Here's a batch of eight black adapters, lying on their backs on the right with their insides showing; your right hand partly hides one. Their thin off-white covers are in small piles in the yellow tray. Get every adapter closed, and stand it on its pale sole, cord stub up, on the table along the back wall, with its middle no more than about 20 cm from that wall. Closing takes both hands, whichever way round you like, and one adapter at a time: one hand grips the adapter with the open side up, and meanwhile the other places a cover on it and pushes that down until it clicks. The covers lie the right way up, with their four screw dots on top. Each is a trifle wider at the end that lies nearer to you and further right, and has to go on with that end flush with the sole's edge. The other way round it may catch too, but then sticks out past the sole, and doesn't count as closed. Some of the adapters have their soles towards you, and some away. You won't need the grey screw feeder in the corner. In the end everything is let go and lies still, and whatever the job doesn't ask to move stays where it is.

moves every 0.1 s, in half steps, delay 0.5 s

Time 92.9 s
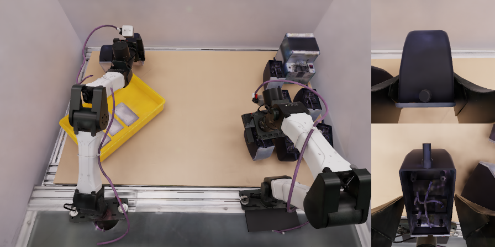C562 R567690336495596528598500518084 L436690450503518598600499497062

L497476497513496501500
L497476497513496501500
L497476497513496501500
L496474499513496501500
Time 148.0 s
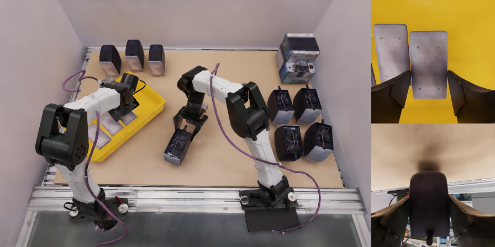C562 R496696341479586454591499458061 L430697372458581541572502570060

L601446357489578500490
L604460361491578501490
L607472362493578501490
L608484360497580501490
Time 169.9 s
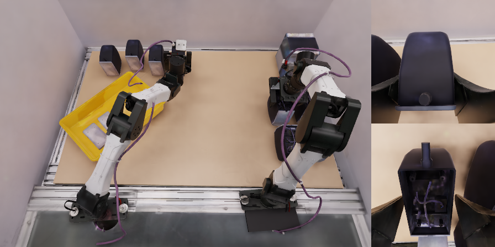C562 R596691374500596528600501498085 L489690440503514599600502496063

L507506494507500499500
L507506492507500499500
L507504494505500498500
L508502497
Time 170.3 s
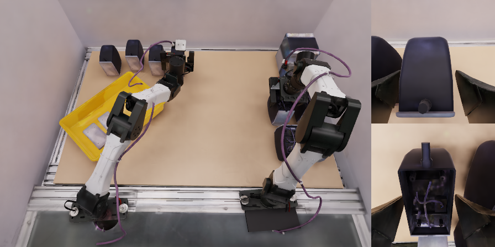C562 R596691374500596528600501498085 L489689441502512599600502498087

L507498499
hold
L497506501
L497510501
L498512499
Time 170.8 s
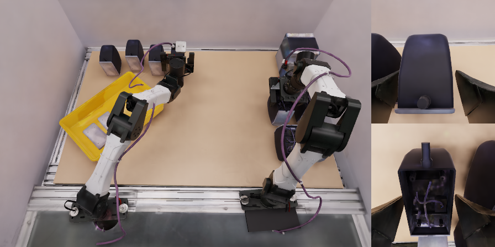C562 R596691374500596528600501498085 L489689440502510599600502498087

L498512499
L498512499
L498512499
L498510499
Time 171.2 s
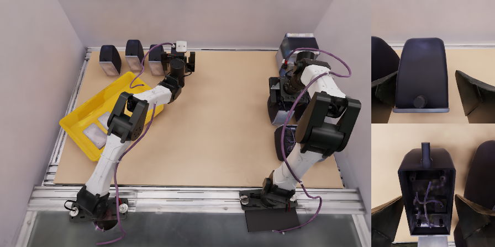C562 R596691374500596528600501498085 L490688440502508600600501498087

L498510499
L498510499
L498508499
L497508501
L500506500
L500506500
L500506500
L500504500
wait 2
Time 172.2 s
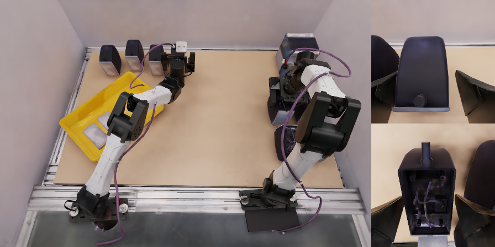C562 R596691374500596528600501498085 L490689440502508600600501498087

hold
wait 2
R502498501500500500460
R502498501500500500460 L499500502
R501498503500500500468 L499492497
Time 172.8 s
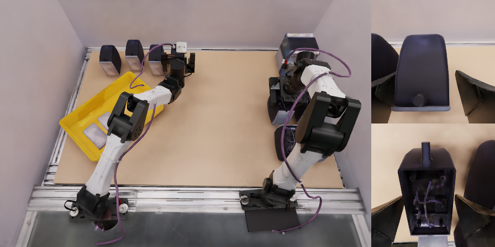C562 R596691374500596528600501498085 L490689440502509600600501498087

R501500503500500500480 L499484493
R501498503500500500480 L499462482500498500500
R500498500500500500480 L497436475
R500472504504500500490 L496394457
R501444509509502499490 L500346442509496495500
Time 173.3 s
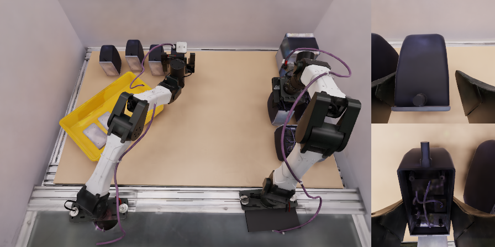C562 R596691374500596528600500498062 L490689440502509600600501498087

R495406513514504497490 L497316417512494492500
R489366522519504495490 L494310398513492490500
R457358537528508494490 L462360381499484493500
R426360550535512493490 L433412376487476495500
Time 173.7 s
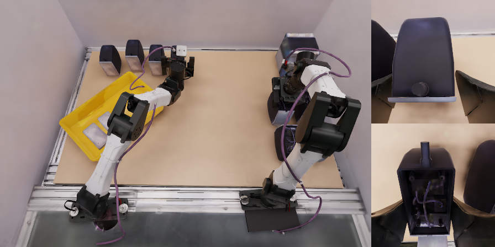C562 R596691374500596528600500498062 L488695437501515599600505498087

R385392533536518495490 L396464374473464493500
R357420511533524503490 L370500372464458494500
R351442483531534504490 L358512370458454492494
R358458462530542506490 L355512368459452490494
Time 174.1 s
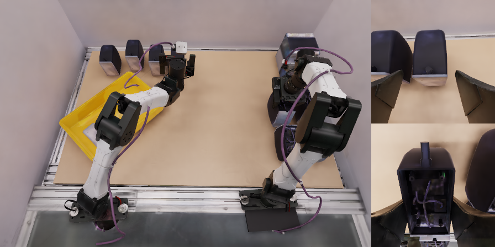C562 R594684372500597524600500497062 L488675422500515599600505499087

R367464451528546505490 L350510370460450486492
R372464453530550506490 L346512369461450484500
R372462455533552505490 L347518365460450482495
R371466452530552506490 L352520365461450480500
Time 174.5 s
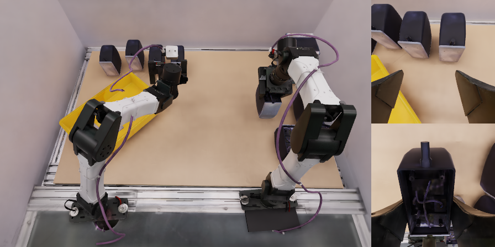C562 R572676372502595532600500496062 L474675403486531594599507513086

R372470448528552505490 L359522363462452476495
R375472445526552504490 L367524364462454472500
R380472445525550502490 L373526365463458470495
R378474451523548501490 L380526370463460468500
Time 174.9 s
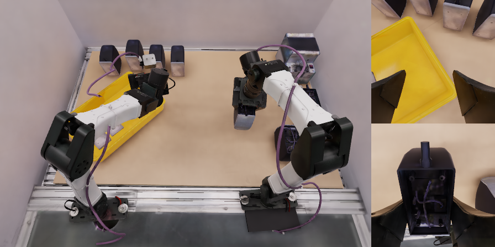C562 R549676359506594534599499484062 L454677385470550581595506532079

R375476458522546498490 L385528378470462466500
R375480463522542500490 L390528389474462468500
R387488470522538500490 L413536417485470472500
R405496474518532499490 L434544443493476480500
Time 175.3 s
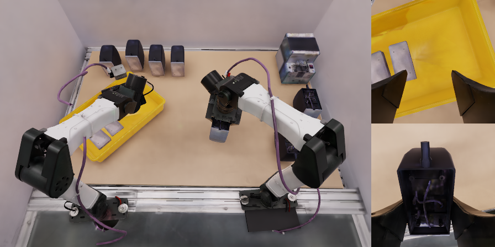C562 R526676343511593536596499472062 L432680367459567562585504552074

R432504486516526498490 L470560468499488487500
R450510495515520495490 L487564488503494493500
R476506506515514495490 L500552496504498495500
R488502513513508494490 L500540496501498498500
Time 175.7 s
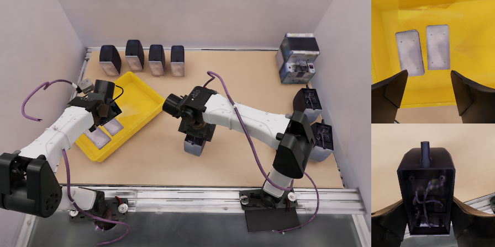C562 R506677333516592536593498463062 L415684353457578545574502568072

R499488519514506497490 L498522499
R502480522514504497490 L498510499
R502476522514504497490
R502478522514502497490
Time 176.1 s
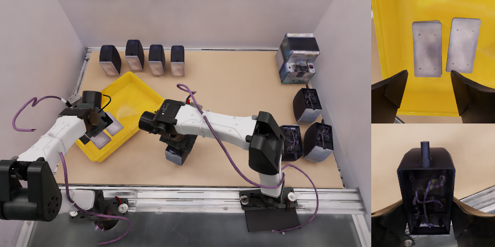C562 R493684326521592534589497454062 L408695346458583537568501573072

R502476522514502497490
R502476522514502497490
R503478520513502499490
R504484517512502498490
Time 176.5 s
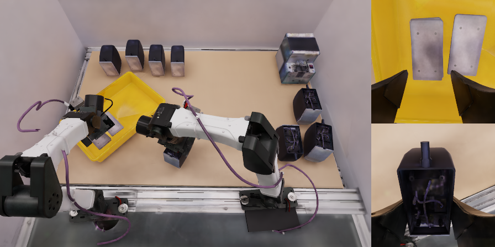C562 R492685326522592533588496453062 L408698345458583537568502573072

R507492509508500497490
R507494505
R501496503
hold
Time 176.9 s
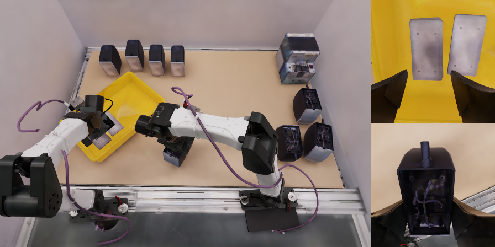C562 R491683327521591536588498452062 L408698345458583537568502573072

R497496501 L501496503
R498498499 L501496503
hold
hold
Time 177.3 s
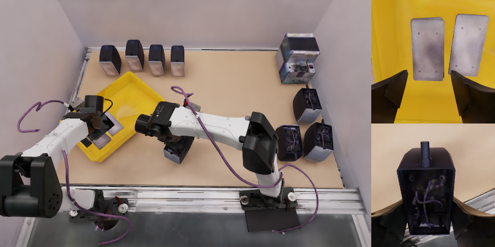C562 R493683329524589539588498452062 L408698345458583536568502574072

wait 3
R495506502501500503490 L496500509503504499500
R490512504500500504490 L493502519504506500500
R490526504 L482512523506508500500
R490540503 L475522524504510501500
R498548499 L477532514499510502500
R506552496 L482536508495508502500
R509542495 L493534501492508503500
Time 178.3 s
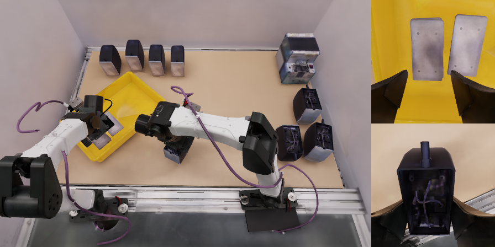C562 R492683329523589539588498452062 L408698346458583537567500574072

R506534496497500497490 L497530497490508503500
R505530493494500498490 L500524496490506503500
R504532489493500497490 L500520496493506501500
R507536488491500494528 L499518493493506501500
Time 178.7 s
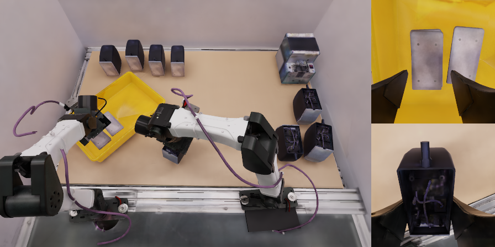C562 R491686329521589540588500452062 L404699348459582541567496574072

R510540485490500494528 L499516493493506501500
R509540482488500493525 L498514495492506503500
R508542480485500494500 L500514496492506503500
R509540482477498497500 L500512496493504501500
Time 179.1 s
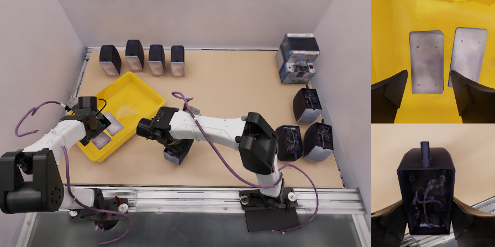C562 R492689329522589539588500452062 L404702349459582540567497574072

R510538485470494501500 L500510496495502502500
R518530499455492510500 L501504498
R523522512443492518500
R530512527432494529500
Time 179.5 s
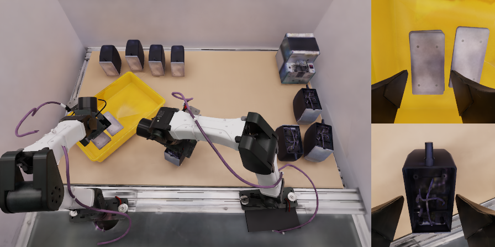C562 R492689329522589540588500452088 L404702348460582540568498573072

R527506528425492537500
R518504525422490544500
R507498525420490550500
R500510515417490551500
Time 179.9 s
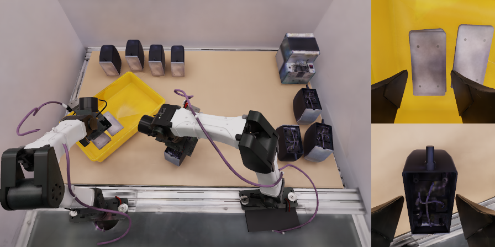C562 R493689331520592534589498454088 L404703348460583539569500572072

R498528510414490547500
R494550493416490542500
R489556485423492540500
R487550478439494534500
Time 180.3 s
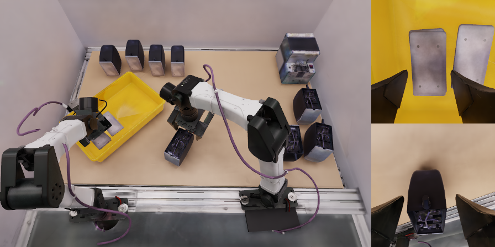C562 R501686342507599510587499451088 L404704348460583538569500572072

R487544480453498526500
R487530480466500521500
R484522481472502517500
R485518479475502514500
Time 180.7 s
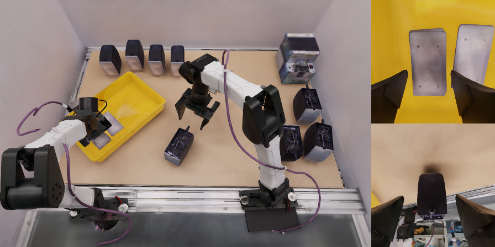C562 R504688351489597479587499451088 L404704348460583538569500572072

R486520481476502512500
R486522481476504512500
R487524480476504512500
R489522480478504511500
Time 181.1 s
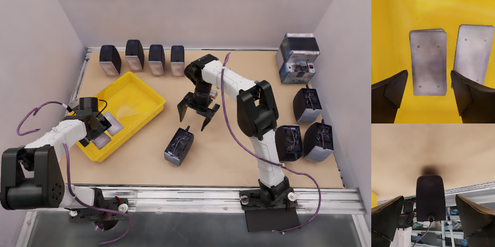C562 R504691351484594469588499453088 L404704348459583538569500572072

R490512483483504510500
R491504485488502508500
R491500490493502506500
R496500494
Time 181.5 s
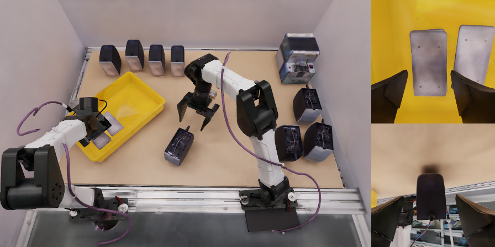C562 R503691351483593467589500453088 L404704348459583538569501573072

hold
hold
hold
hold
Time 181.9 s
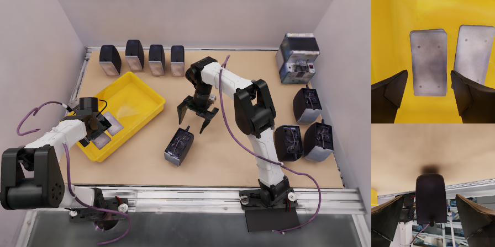C562 R503693349479590461588499452088 L404704348459583538569501573072

hold
hold
R494502500499500502500 L500504500
R489504496498500506500 L501506503503502499500
